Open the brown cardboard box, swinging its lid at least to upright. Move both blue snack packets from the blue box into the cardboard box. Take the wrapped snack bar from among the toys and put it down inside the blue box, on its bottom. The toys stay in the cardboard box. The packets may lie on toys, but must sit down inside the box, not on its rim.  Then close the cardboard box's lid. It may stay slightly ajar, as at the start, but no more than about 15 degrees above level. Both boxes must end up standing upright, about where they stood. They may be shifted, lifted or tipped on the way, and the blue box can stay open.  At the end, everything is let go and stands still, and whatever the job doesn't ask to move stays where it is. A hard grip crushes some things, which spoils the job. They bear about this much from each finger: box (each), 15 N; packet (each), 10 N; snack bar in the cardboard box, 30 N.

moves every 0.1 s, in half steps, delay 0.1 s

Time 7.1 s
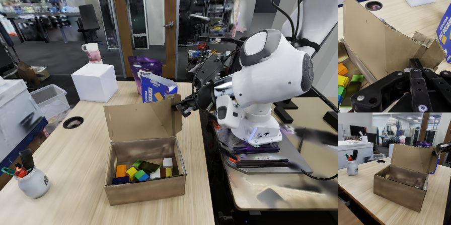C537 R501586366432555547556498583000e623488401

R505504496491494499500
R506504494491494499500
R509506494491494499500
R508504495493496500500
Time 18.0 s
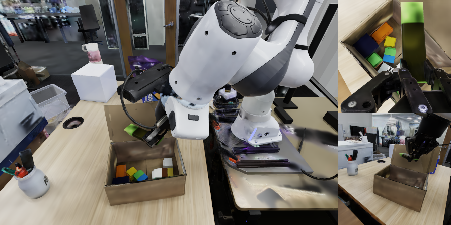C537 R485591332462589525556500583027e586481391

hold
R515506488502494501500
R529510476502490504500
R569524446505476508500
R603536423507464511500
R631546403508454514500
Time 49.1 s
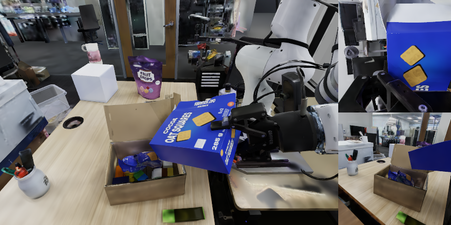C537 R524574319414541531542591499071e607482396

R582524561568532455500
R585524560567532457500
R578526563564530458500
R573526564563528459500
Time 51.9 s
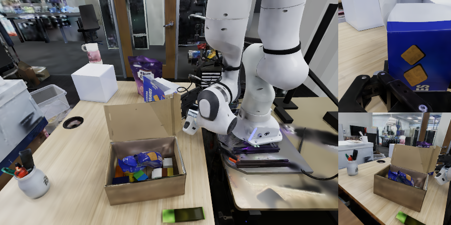C537 R491622424432521570572502570071e554489386

R498504518501492498500
R503502511500492500500
R504502505
R505500503
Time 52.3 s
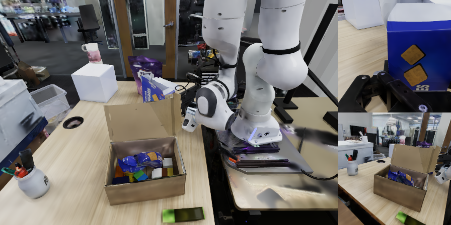C537 R490623427430522568570500571071e553489388

R505500503
R505500503
R505500503500496500517
R506500501500496500517
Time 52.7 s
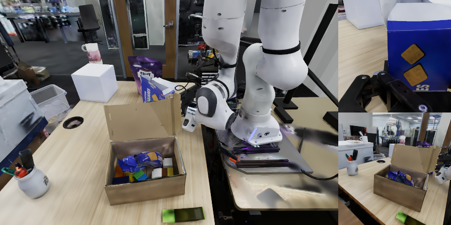C537 R490623427430522568569500572073e553489388

R506500501499498502515
R503496499501500503506
R498494499
R496494500
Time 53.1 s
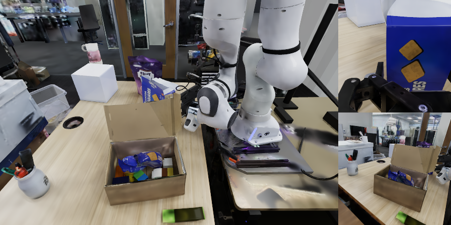C537 R491624427429523567569499573088e553489388

R496494500
R496494500
R497496498
R498498499
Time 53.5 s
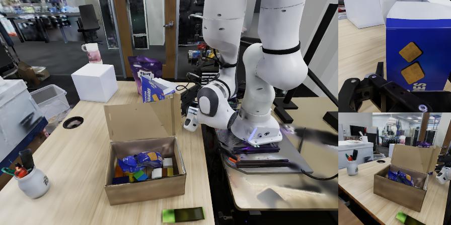C537 R491623428429522567569500573088e553489388

hold
hold
hold
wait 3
R509500489
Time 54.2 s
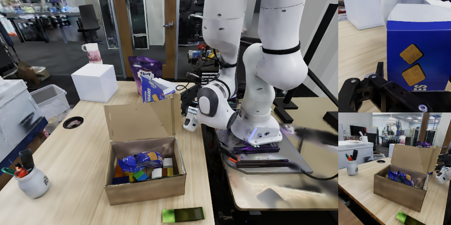C537 R491623427429521567569500572088e553489388

R518498483500502500500
R539494461500506500500
R558490444500510500500
R576488416500512500500
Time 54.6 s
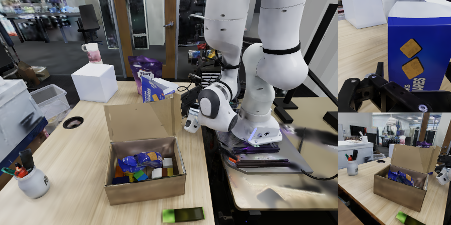C537 R494623425432522570571500570088e554489386

R585486398503512499500
R591486377504510500500
R591486366504512500500
R587490356506512499500
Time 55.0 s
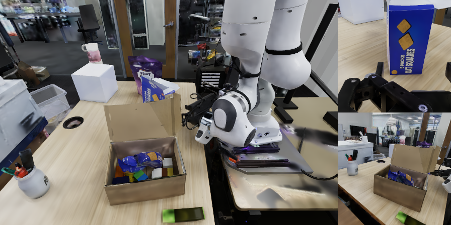C537 R508622409437521575577501564088e558489377

R586498351507514497500
R576504345504504493462
R566510341502496489462
R547512334498476485464
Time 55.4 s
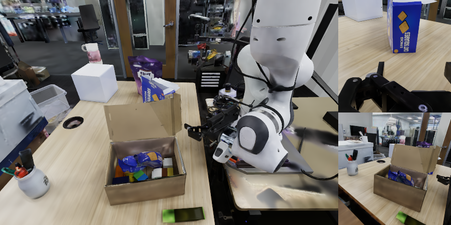C537 R523621383440521577579501562076e563491366

R532512329494460482474
R521508322493448481483
R516506319491442480492
R511508313487436480500
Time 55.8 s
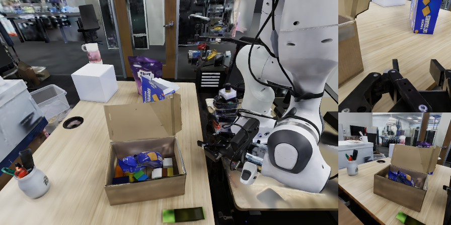C537 R529622361429528564566498575050e566492362

R506508310485434479500
R497506309487430480500
R490504308490428482500
R480504313493426484500
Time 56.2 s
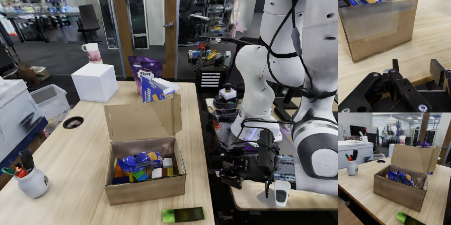C537 R531625330414541532535500594050e570491361

R474506319497424486500
R475504355499438490500
R476504391501452491500
R480502433501470494500
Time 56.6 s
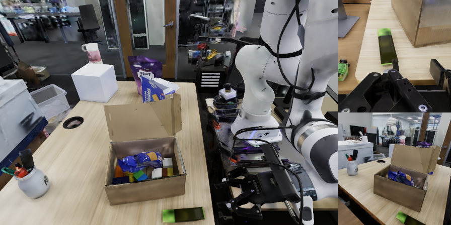C537 R529626308411545503504501600050e571491361

R484502462503482495500
R487502480502488497500
R488502485502490497500
R490502486502492497500
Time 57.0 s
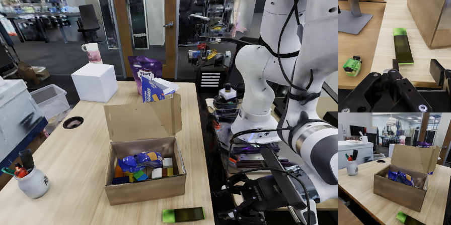C537 R529626304411545499499501600050e570491361

R489504488503492495500
R488502493502494497500
R490498494
R495496497
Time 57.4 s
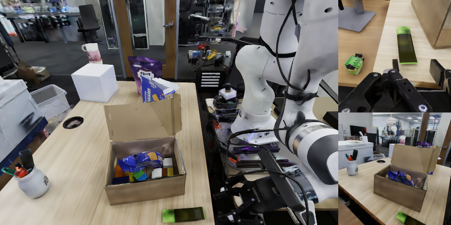C537 R527627303412547497497500600050e570491361

R499494497
R501494498
R502496501
hold
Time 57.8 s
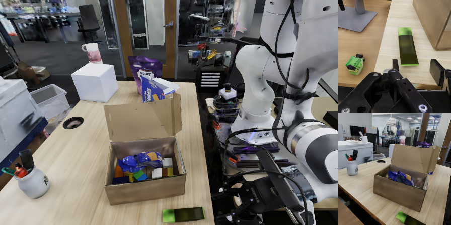C537 R527627303412547496496500600050e570491362

hold
R502500504
R502500504
R502500504
R503500502
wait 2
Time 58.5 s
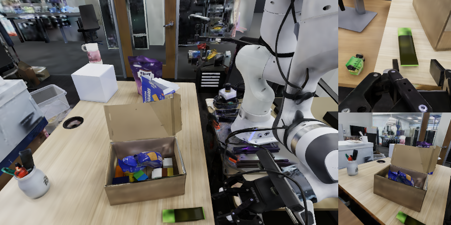C537 R527627303412547496496500600050e570491362

hold
R497504501
R494510501
R483524501500498504500
R471540501499496506500
R460552501499496509500
R454560502499498509500
R456556499497500508500
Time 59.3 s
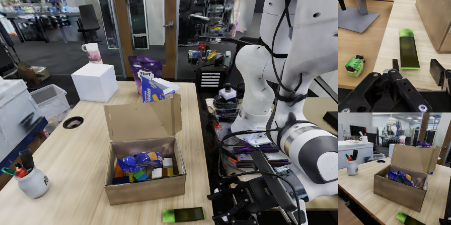C537 R523629303411545493492500600050e567492360

R459548493497502505500
R467534489
R472524487
R480518490
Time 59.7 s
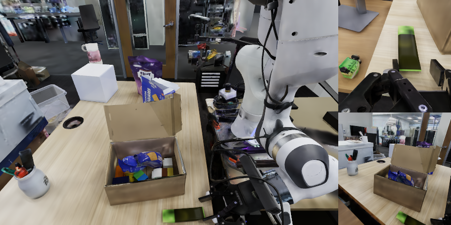C537 R519634304410544492491500600050e562496357

R486514492
R490514494
R489514495
R489514495
R490514496
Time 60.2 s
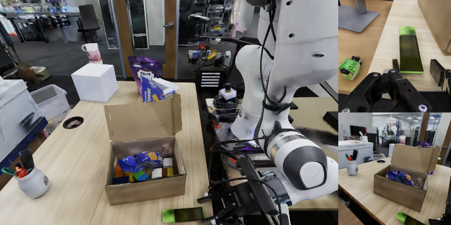C537 R518635303410543492492500600050e561497356

R493514496
R495512497
R498506496
hold
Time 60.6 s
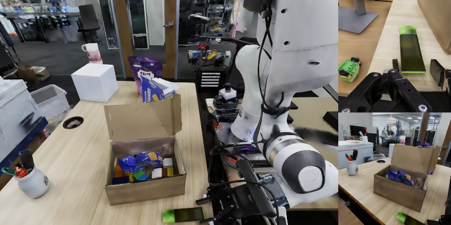C537 R517636303410542493493501600050e560499355

hold
hold
hold
R503500502500498500477
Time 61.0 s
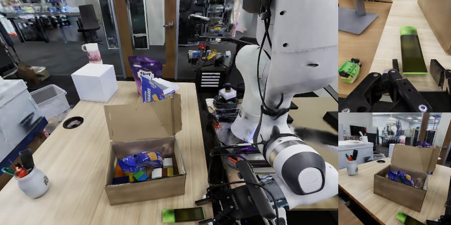C537 R516636303410542493493501600050e559499354

R503500502500498500477
R503500502500498500479
R503500502501500498488
hold
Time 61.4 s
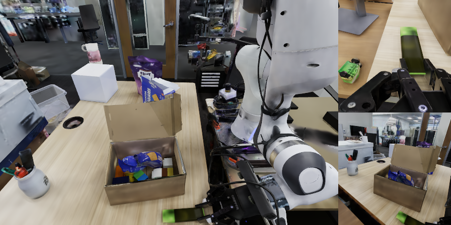C537 R516636302409542493493501600028e559499354

R503502502
R503502502
hold
R503502502
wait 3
R503488502
R503474502
R501432506497500501500
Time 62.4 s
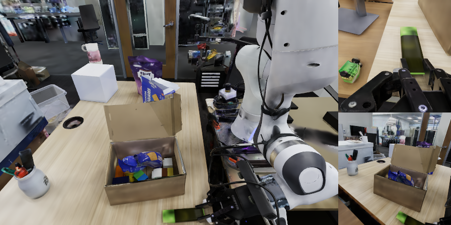C537 R517636302410542493493501600027e560498355

R497390508492502505500
R491340511484504511500
R485302517475506517500
R482282524467508522500
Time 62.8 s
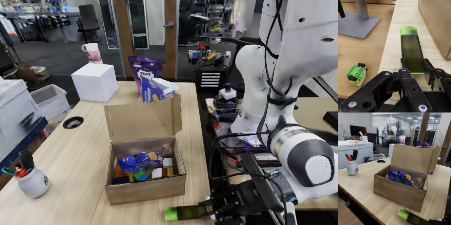C537 R518626301410544492494507600027e568492362

R482274533464508524500
R475288560462516523500
R469306584460524522500
R455338625460538520500
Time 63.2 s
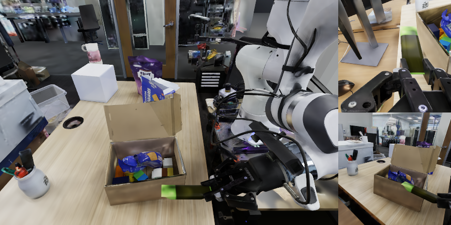C537 R516600303407536490498524597027e589482382

R446366655458550514500
R440386675456556510500
R441398680455560507500
R441400680455560507500
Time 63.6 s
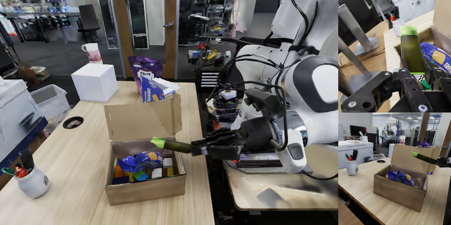C537 R509582322405532505519543588027e608483400

R443404681456560506500
R443406681456560506500
R444408684457562504500
R446410685460562503500
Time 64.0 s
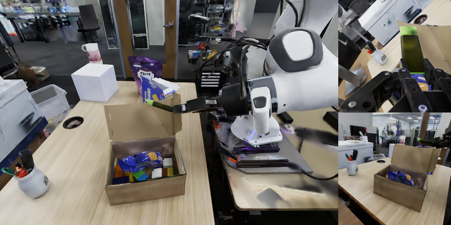C537 R499569349411536528545563563027e621489414

R447412686461562502500
R453432688460560503500
R458450688457560504500e551534513
R463484687454560506500e542526500
